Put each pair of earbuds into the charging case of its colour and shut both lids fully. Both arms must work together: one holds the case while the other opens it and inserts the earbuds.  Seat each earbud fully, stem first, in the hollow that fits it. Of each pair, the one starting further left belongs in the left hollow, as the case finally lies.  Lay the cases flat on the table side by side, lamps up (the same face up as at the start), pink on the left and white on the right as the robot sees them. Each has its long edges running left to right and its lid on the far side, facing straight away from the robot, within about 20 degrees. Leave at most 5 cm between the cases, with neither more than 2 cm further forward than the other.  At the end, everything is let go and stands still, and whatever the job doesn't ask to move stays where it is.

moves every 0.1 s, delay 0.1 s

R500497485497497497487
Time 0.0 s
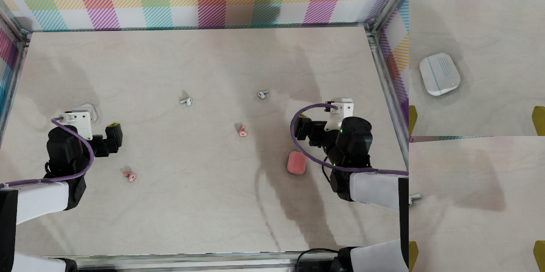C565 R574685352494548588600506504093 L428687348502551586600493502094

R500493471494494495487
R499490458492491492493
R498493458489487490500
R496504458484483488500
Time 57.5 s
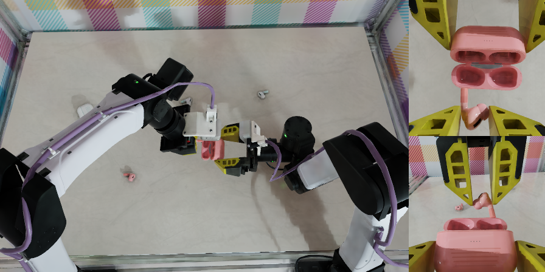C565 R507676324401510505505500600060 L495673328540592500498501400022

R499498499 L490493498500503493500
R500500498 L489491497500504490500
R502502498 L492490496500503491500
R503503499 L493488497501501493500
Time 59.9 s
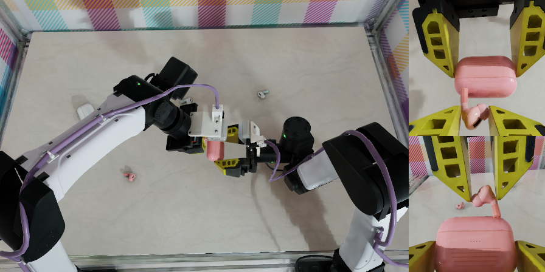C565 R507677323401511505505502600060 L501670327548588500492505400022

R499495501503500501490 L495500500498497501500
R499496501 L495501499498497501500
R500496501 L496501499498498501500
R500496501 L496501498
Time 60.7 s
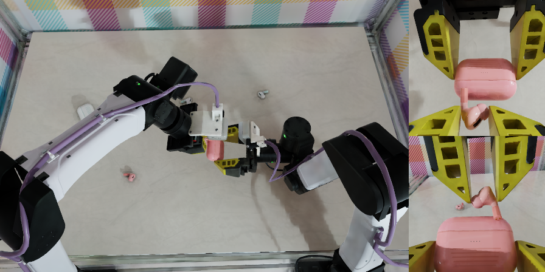C565 R507677323401511505505501600060 L501669327549587500494504400022

R500497501 L497501500
R500497501 L497501499
R500497501 L497501499
R500498501 L497502499
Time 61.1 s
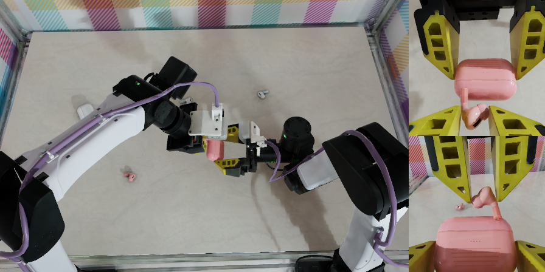C565 R507677323401511505505500600060 L501669327549587500494504400022

L497503500
L497503500
L497503499
L497496500
L497489500
L485481501
L473475502
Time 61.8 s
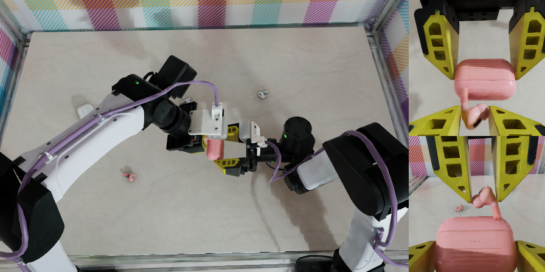C565 R507675323401510505505498600060 L501668327549587500494504400022

R500505500 L462478494499500499500
R500509499495500498490 L460479486500502495500
R501515497491500497490 L472486474502504488500
R501516497491500497490 L483497465501505484500
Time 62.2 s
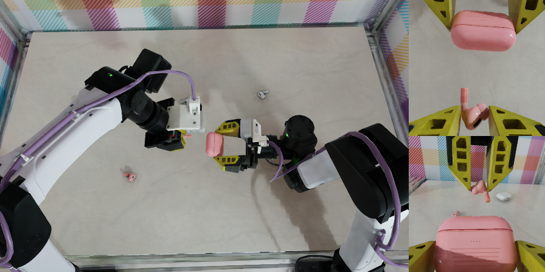C565 R506672324400507506505491599060 L487666326546589499500499400022

R501516497491500497490 L492505463500505480500
R501515497491500497490 L504499480504505481500
R501514497492500497490 L505500492506503478500
R501512498494500498490 L503503498508501476500
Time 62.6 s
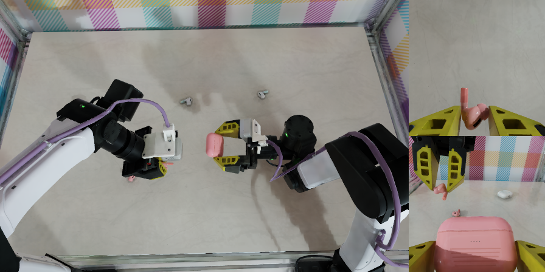C565 R506673324400508506505494600060 L479672312553585493501491400022

R501509498496500498490 L498509496507500476500
R501507498497500499490 L502507514509499478500
R501504498 L508503533511499480500
R500502499 L511503547512499481500
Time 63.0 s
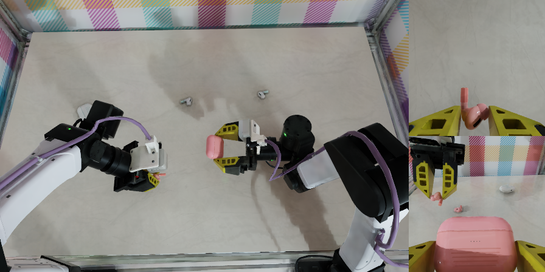C565 R506675324401510505505498600060 L473680310563577496507489401022

L511503536510501485500
L512503537509502488500
L513499541509502489500
L512503550508501490500
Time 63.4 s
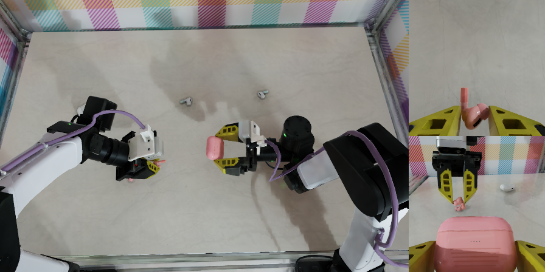C565 R506676324401510505505499600060 L473685319568573501512490401022

L511497544509502491500
L511498543510502491500
L512499540510503491500
L511504541509502491500
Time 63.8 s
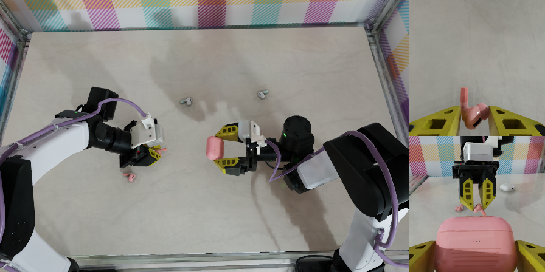C565 R506676324401510505505499600060 L472689328569572503514490402022

L510502535509502491500
L511501526509503492500
L512501520509504492500
L512501517508504492500
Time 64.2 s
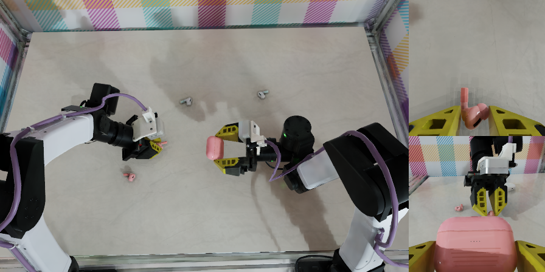C565 R506676324401510505505499600060 L471694336570572505516491402022

L512502515508504492500
L512501513508504492500
L511500512507504492500
L511501509506504493500
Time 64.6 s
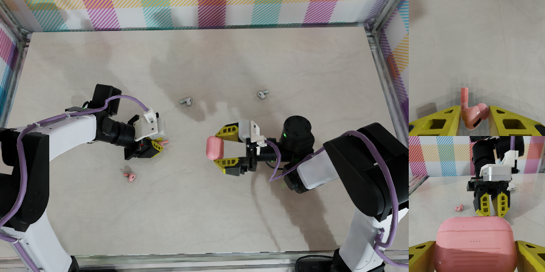C565 R506676324401510505505499600060 L472697338570571507516493402022

L510503507505504493500
L510503507505504493500
L510502506505504493500
L509500505505504493500
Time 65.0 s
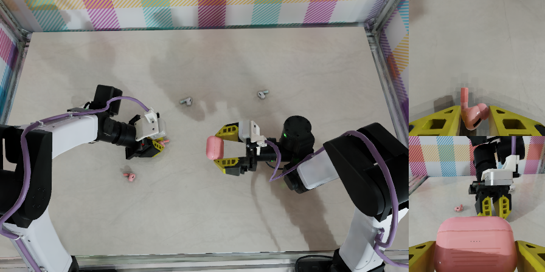C565 R506676324401510505505499600060 L472699339570571507516494401022

L509498504504504493500
L509498503504504493500
L509498503504504493500
L509498503504504494500
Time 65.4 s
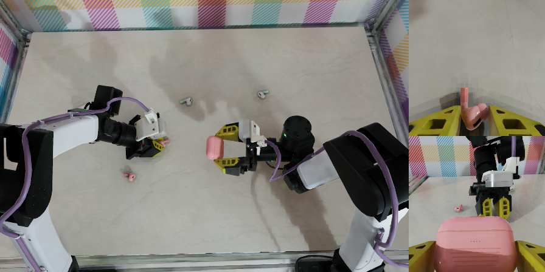C565 R506676324401510505505498600060 L472699339570571507516494401022

L508498503503504495500
L506498502503503496500
L504497501502502497500
L503498501
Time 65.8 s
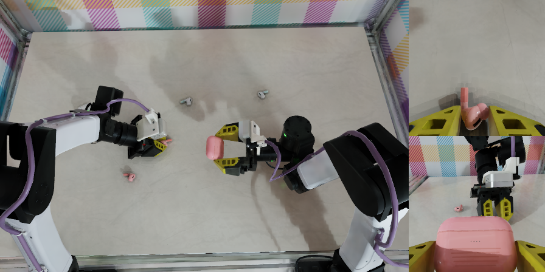C565 R506676324401510505505498600060 L474699339574567507513496401022

L501498500
L501499500
hold
hold
L500499500500500501519
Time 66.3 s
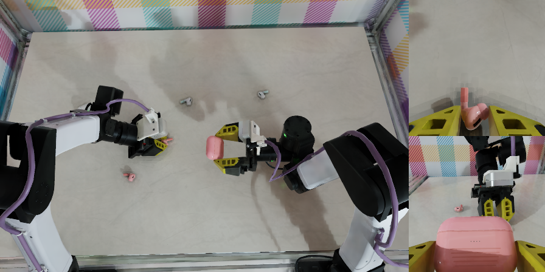C565 R506676324401510505505498600060 L474699340575566507512497401022

L500498500500500501519
L493490500500500501513
L487481499
L483473499
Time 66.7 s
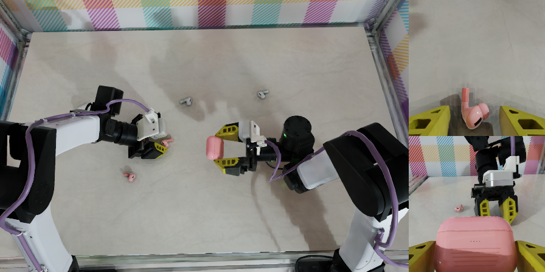C565 R506676324401510505505498600060 L474699339575566507512497401039

L480464501
L494451497501502503494
L509445491500504506494
L526442483498506510488
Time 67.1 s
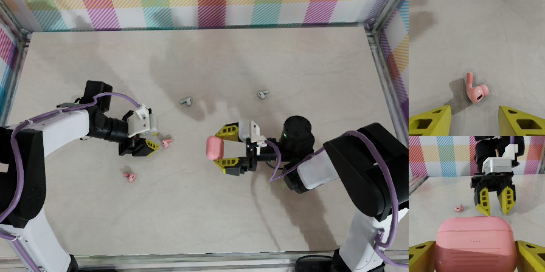C565 R506676324401510505505498600060 L470692340574567507512497401036

L538444475497508515488
L541447471495506519488
L537450471495504521488
L532451472496501522489
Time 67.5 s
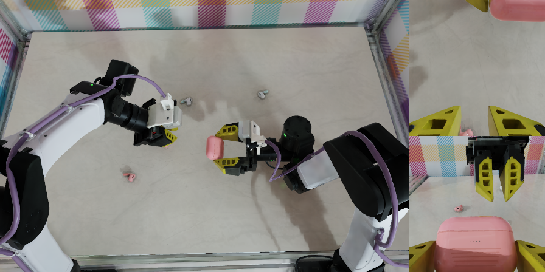C565 R506676324401510505505498600060 L486675335568573498499499400019

L529451473498500522491
L525466476498498520493
L518484481498496518495
L510503486496494517500
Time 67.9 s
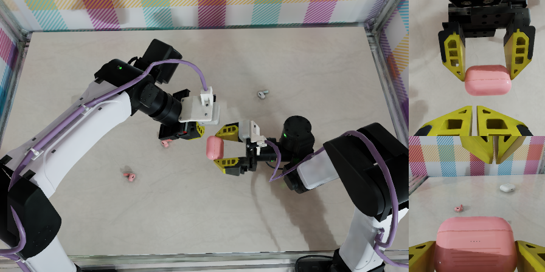C565 R506676324401510505505498600060 L501659328559581496491501400001

L502511493496494515500
L500513498498494511500
L499511501500494508500
L500510502500495506500
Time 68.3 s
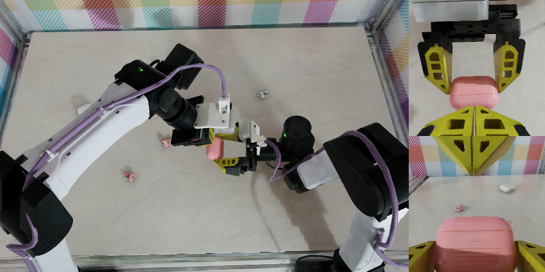C565 R506676324401510505505498600060 L505661325551585493491497400000

L501512502500496505500
L501514502500496505500
L502515503501496505500
L502515503501496505500
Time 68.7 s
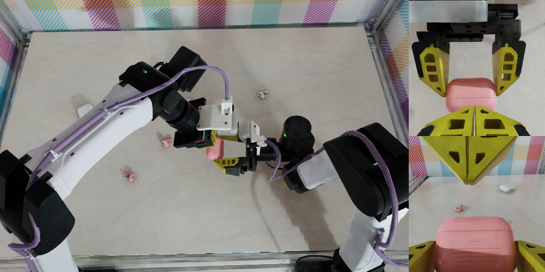C565 R506676324401510505505498600060 L506662324550586492493495400000

L503515504502496504500
L501512504502497504500
L499510505502497504500
L499507506502497504500
